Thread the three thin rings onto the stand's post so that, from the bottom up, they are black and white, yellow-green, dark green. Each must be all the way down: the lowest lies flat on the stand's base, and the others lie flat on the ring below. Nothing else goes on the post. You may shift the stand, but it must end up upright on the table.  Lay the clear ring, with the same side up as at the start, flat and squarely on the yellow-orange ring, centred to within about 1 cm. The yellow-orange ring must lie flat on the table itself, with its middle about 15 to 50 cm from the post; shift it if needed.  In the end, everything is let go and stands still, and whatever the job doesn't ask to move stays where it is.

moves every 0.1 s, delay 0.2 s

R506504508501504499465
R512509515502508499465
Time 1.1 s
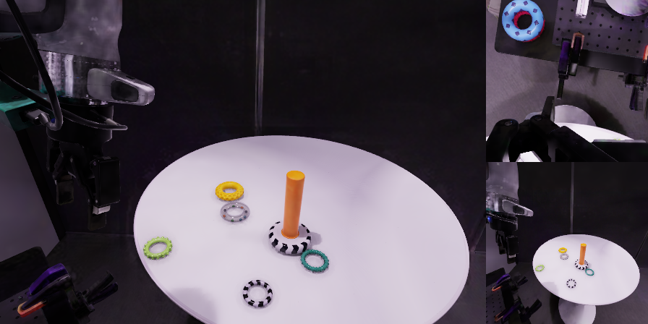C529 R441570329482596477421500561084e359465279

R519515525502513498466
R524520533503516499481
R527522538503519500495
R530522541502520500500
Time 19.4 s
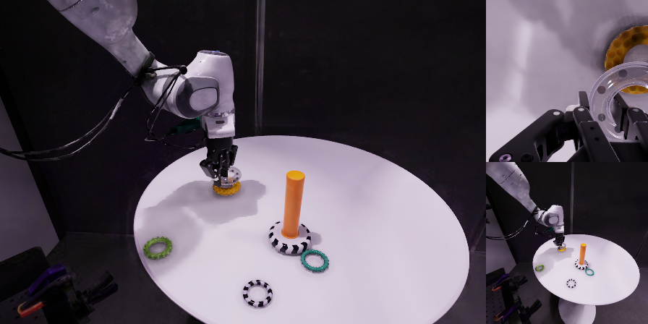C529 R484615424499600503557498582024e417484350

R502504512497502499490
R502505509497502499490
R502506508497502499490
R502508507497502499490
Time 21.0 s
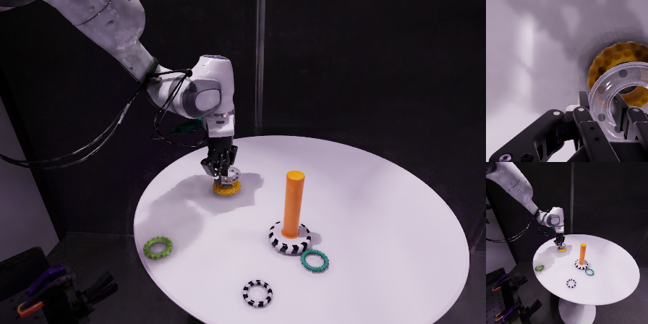C529 R484619430499600500559500581024e419489354

hold
hold
hold
hold
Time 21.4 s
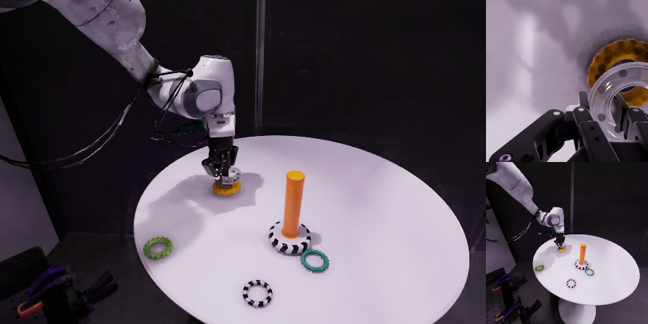C529 R484619430500600500558500581024e419489355

hold
R498501507
R497503514
R497504517
R498510514
R500514509
R502514504
R503513502
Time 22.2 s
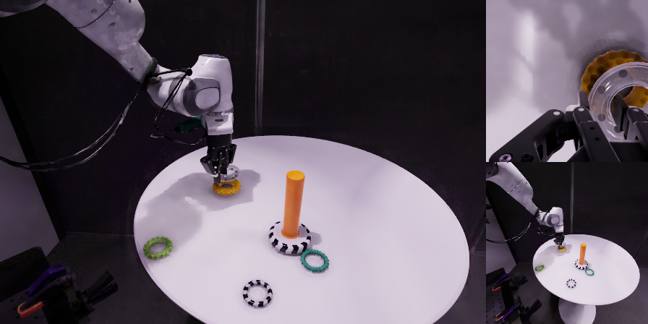C529 R483620434500600500558500581024e418491357

R503512503
R503510503
R502510502
R501509500
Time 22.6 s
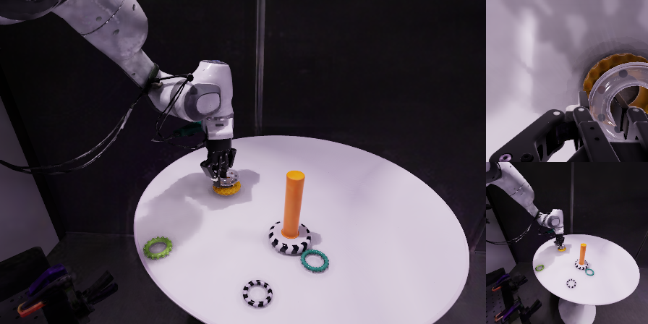C529 R482623433499600499558502581024e419493358

R501507501
R501505501
R501504501
R501503502
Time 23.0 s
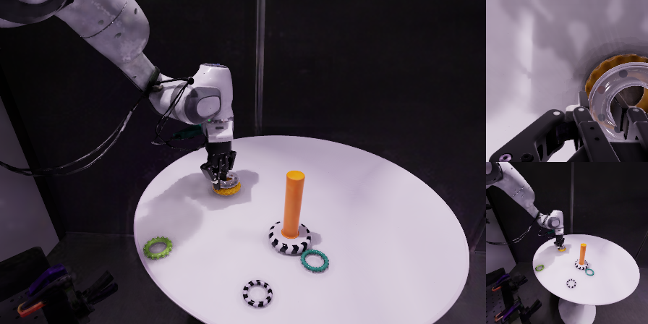C529 R482625433499600498558502581024e419494358

R501503502
R501503502
R500503501
R499502500
R498501499
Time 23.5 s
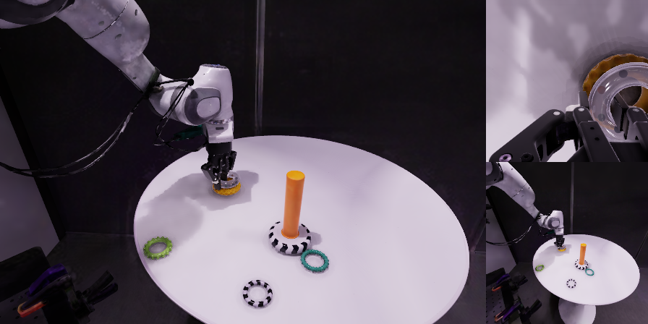C529 R483625434500600499558501581024e419494358

R498501498
R498501498
R498501498
R498501498
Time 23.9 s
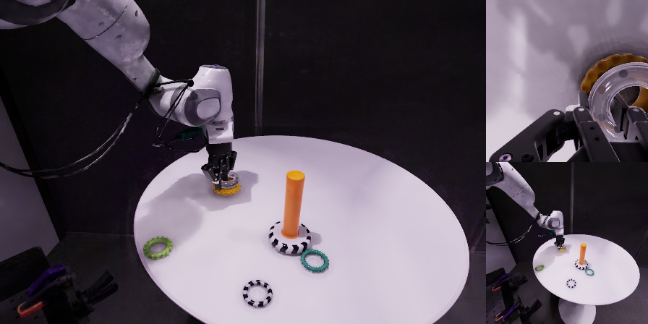C529 R483625434500600500558500581024e420494358

R498501498501501501525
R498501498500501500525
R497501498500500500525
R498499500500500500515
R500496503
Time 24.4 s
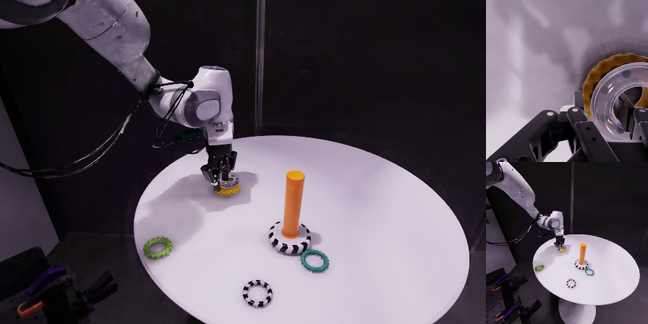C529 R483626433500600500559500581044e420494358

R501494504
R502494503
R501495503
R501496502
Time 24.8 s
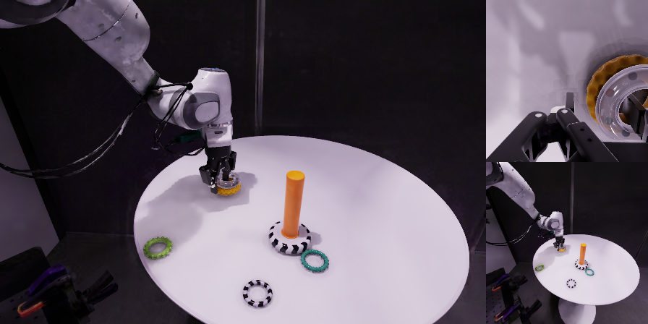C529 R482626433500600500559500581049e420494358

R500499501
R500500501
hold
R500491498
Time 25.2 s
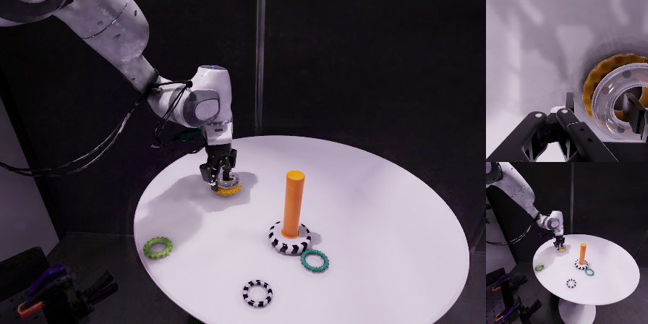C529 R483625433500600501559499581049e420492357

R500480496500500501500
R501467478503501505500
R503457459506502509500
R503463445507502511500
R501473438508501512500
R496483439508501512500
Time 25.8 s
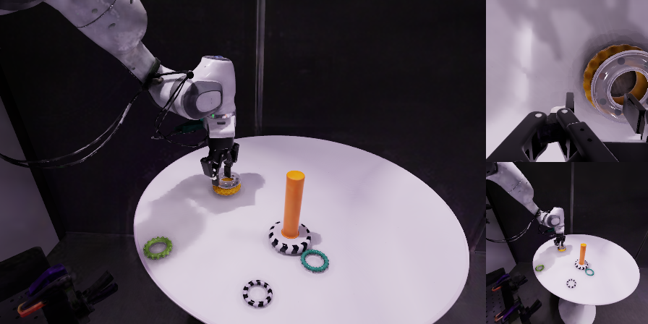C529 R485616428495600505561499579049e420488352

R492492455507500509500
R491497458507500508500
R492500458507500509500
R494501454508501509500
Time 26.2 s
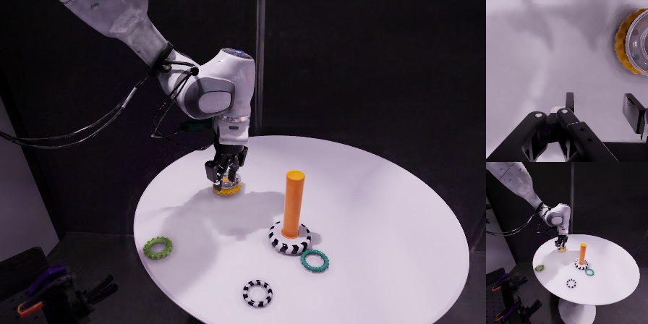C529 R487612412486598512563500578049e422480341

R496500461507501508500
R497499459508501508536
R496499458508501508536
R496500454509501509534
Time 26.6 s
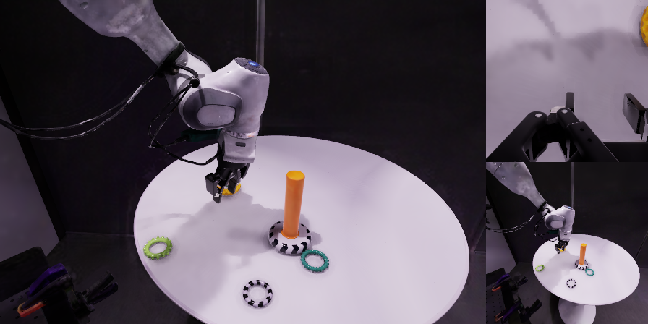C529 R487613401478596518565500576050e424478335

R496500462507501507522
R497500461508501507511
R497501460509501508500
R497502456510501509500
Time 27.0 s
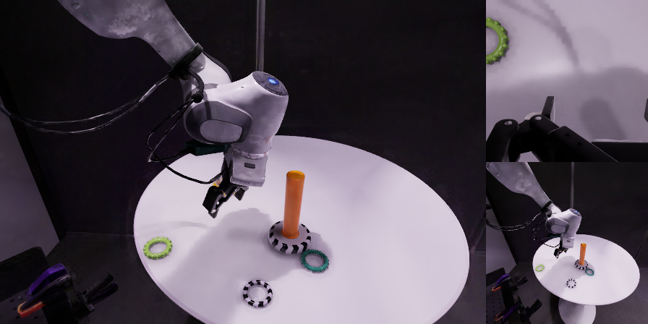C529 R488614390472593524566501575084e426477330

R498501463508501507500
R501501462508501507500
R503502462509502507500
R504504458510502508500
